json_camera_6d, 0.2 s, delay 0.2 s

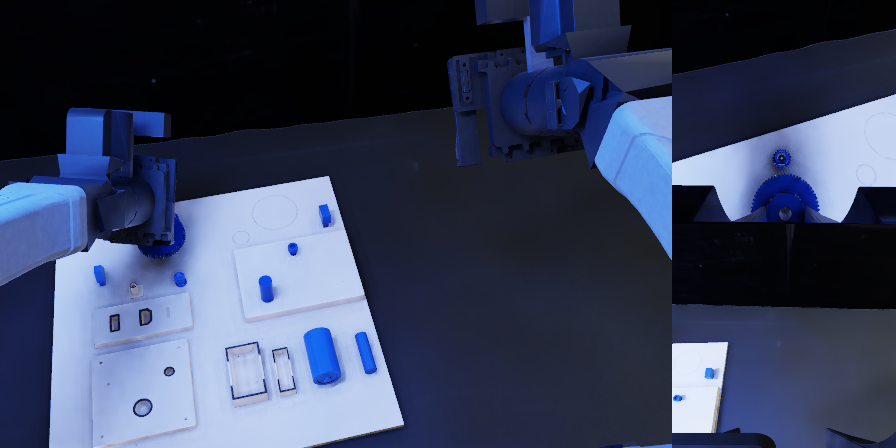R 167 -79 698, -15 -14 98, 98 -15 13, 74. L -228 10 842, 6 -9 99, 100 7 -6, 30. Camera 725, 0 -62 -78
{"right": {"position": [0.167, -0.079, 0.698], "rotation": [-0.132, -0.978, -0.164, 0.980, -0.154, 0.126], "gripper": 0.074}, "left": {"position": [-0.228, 0.010, 0.842], "rotation": [0.061, -0.994, -0.090, 0.996, 0.066, -0.055], "gripper": 0.030}}

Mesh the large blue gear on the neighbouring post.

{"right": {"position": [0.167, -0.079, 0.698], "rotation": [-0.132, -0.978, -0.162, 0.980, -0.154, 0.127], "gripper": 0.074}, "left": {"position": [-0.228, 0.006, 0.843], "rotation": [0.060, -0.991, -0.123, 0.996, 0.068, -0.055], "gripper": 0.000}}
